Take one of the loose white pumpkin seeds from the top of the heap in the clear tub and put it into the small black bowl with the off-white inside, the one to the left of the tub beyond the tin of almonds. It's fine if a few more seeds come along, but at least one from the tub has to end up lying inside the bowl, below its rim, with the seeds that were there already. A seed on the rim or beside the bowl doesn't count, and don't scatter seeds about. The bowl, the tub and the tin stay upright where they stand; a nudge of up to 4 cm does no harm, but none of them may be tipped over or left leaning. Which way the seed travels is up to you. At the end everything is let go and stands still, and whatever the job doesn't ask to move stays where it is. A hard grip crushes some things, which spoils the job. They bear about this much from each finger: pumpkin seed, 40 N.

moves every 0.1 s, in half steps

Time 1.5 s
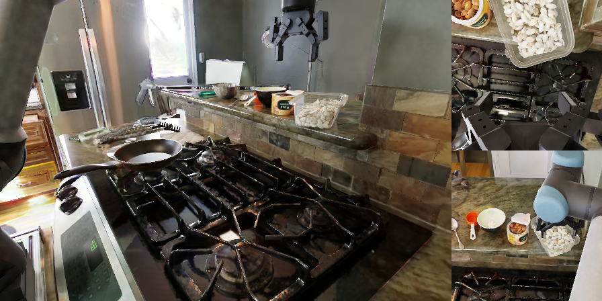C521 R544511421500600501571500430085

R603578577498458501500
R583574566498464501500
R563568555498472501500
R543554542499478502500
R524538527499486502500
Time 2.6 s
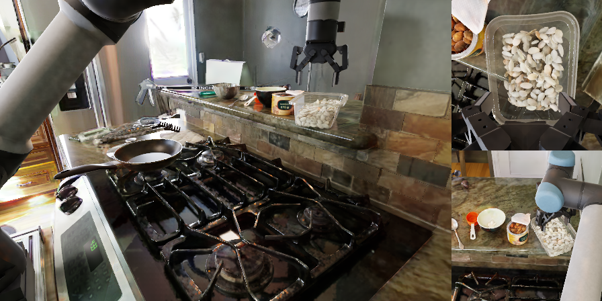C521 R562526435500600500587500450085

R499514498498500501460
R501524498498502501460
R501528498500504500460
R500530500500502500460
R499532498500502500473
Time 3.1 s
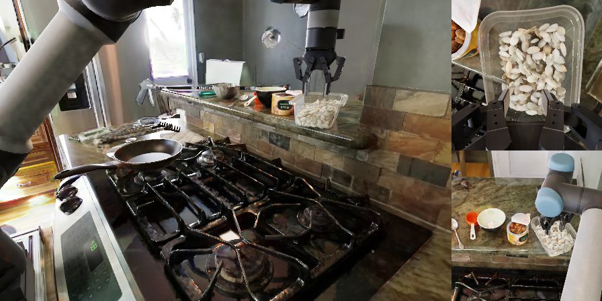C521 R562531435500600500586500449036

R499534498500500500485
R500532500
R500526500
R500522500
R499522498
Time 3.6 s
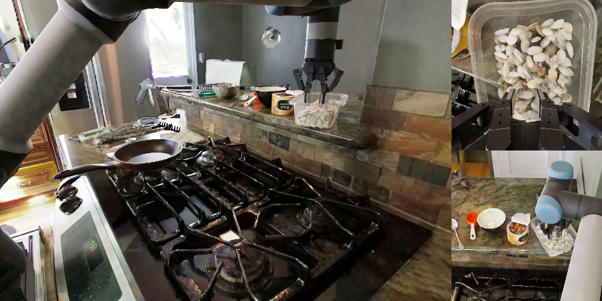C521 R562537435500600500586500449028

R499516498
R499508498
R500506500
R499504498501500502472
R499504498501500502472
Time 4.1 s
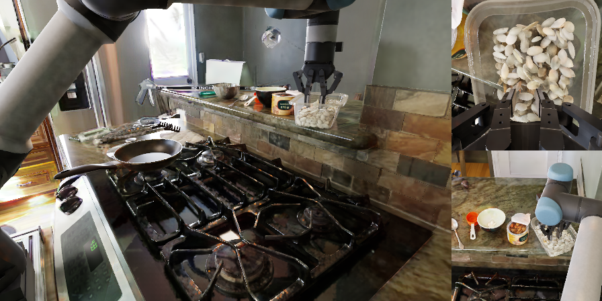C521 R562538435500600500586500449024

R499504498501500502473
R500506500498500501480
R500506500498500501480
R500504500498500501480
hold
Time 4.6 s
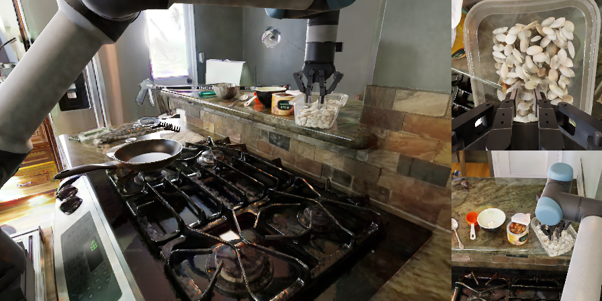C521 R562539435500600500586500449020

R498504501
R498504501
hold
R498490501
R498478501
R500468500
R500468500
R501474502
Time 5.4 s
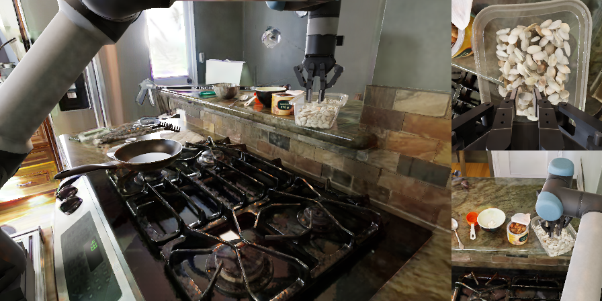C521 R562534435500600500586500449020

R501474502
R502468501
R500462500
R500462500
R500472500
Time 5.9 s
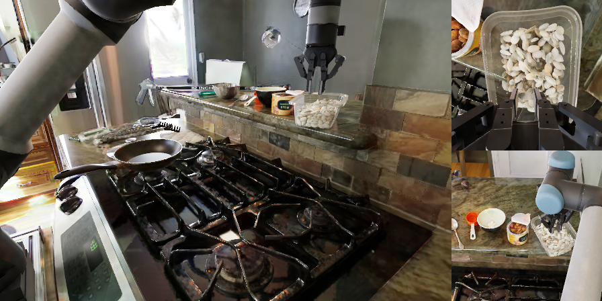C521 R561527435499600500586500449020

R502482501
R502492501
R501496502
hold
hold
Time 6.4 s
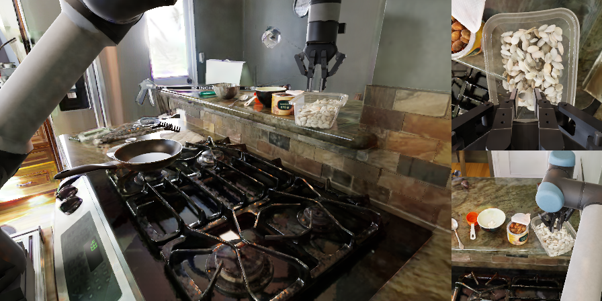C521 R562527435499600499586500449020

R500494500
R500496500
R500496500
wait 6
R492502538503496497490
R469504627507482488490
R429508736512466476490
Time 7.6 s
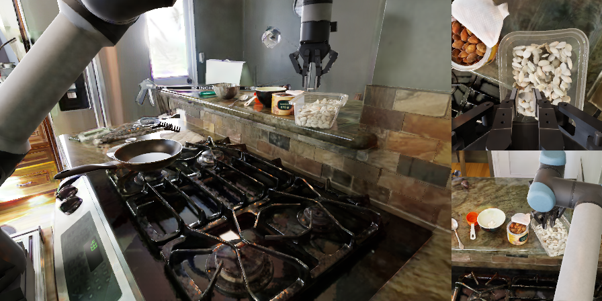C521 R558526448505600502589497455020

R389512803516456469490
R416510706511470480490
R413510674510474485490
R434508620507482490490
R443508601508484492490
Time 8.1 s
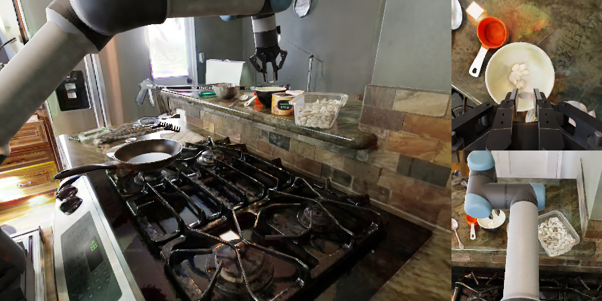C521 R539526493519597515596485476020

R485508527
R500510500
R502508499
R502508499
R502508499
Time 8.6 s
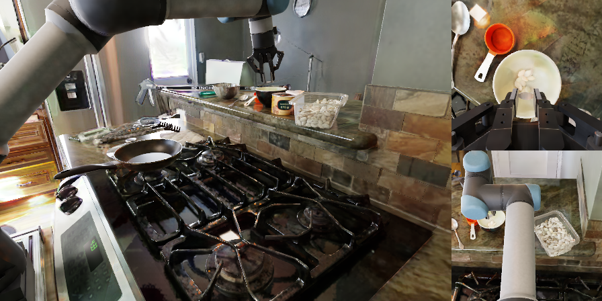C521 R537527495519597515596485477020

R502504499
hold
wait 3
R508528508
R522578521
R528600525
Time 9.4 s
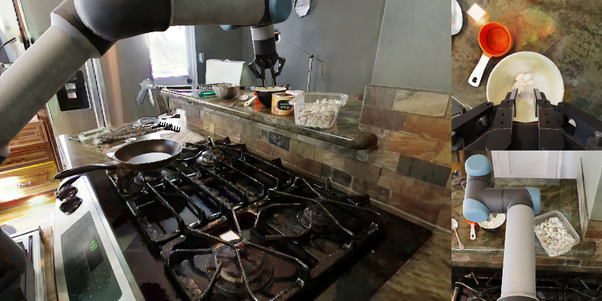C521 R540535497518597515596485477020

R517568518
R504522507
hold
hold
hold
R498500501500500500514
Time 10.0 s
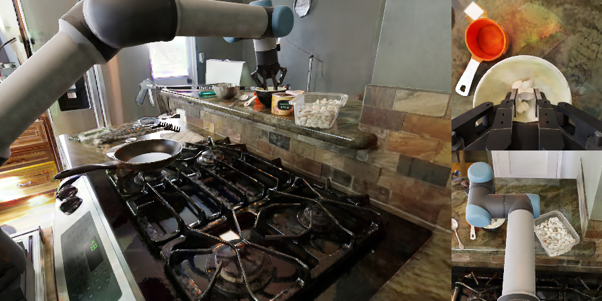C521 R542540498518597515596486477020

R498498501500500500511
R496486499500500500511
R493474498499500498505
R493464496
R493462496
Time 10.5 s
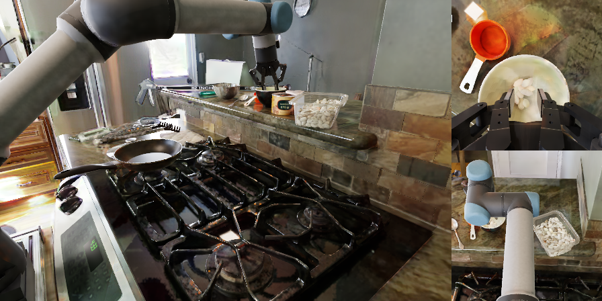C521 R541537498519597515596485477031

R492460494
R492458494
R493456496
R495456495
R495466497
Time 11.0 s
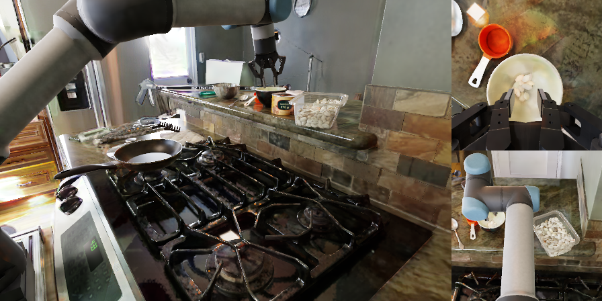C521 R539531497518597515596485477031

R497464497500500500540
R499462498500500500540
R500456500502500499540
R500462500502500499540
R500462500500500500529
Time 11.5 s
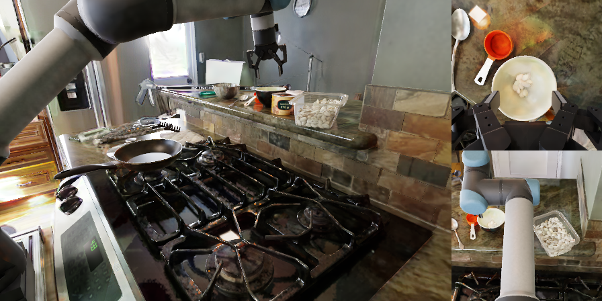C521 R539523497518597515596486477074

R501460498500500500517
R501468498500500500505
R501482498
R501492498
hold
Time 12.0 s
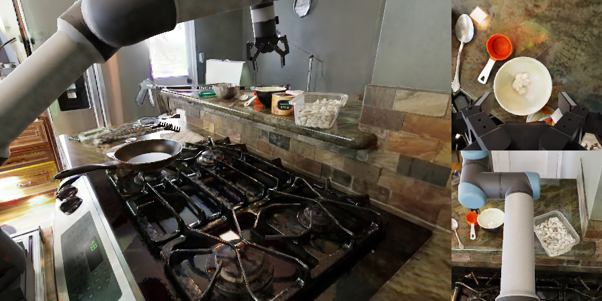C521 R539518497518597515596486477085

hold
hold
hold
hold
hold
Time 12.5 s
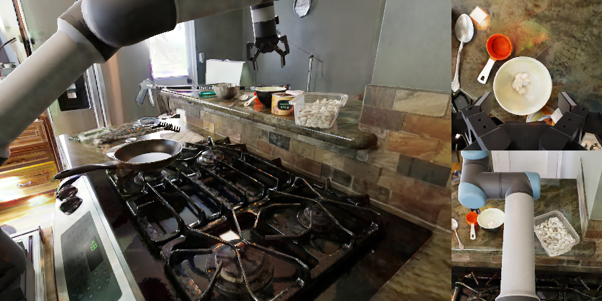C521 R539518497518597515596486477085

hold
hold
hold
hold
hold
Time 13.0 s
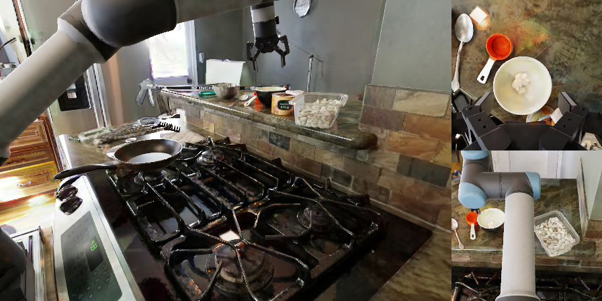C521 R539518496518597515596486477085

done
